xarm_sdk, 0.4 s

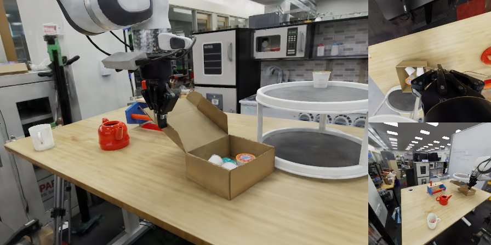R 451 -71 148, 2 1 -100, 31 95 2, 0. Camera 4 -434 326, 79 53 -30, 53 -84 -8
arm.set_servo_cartesian([450.6, -71.1, 148.4, 179.1, 0.8, 161.9])
arm.set_gripper_position(1)

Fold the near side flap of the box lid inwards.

arm.set_servo_cartesian([483.4, -88.1, 146.0, 179.8, -0.3, 162.7])
arm.set_gripper_position(2)
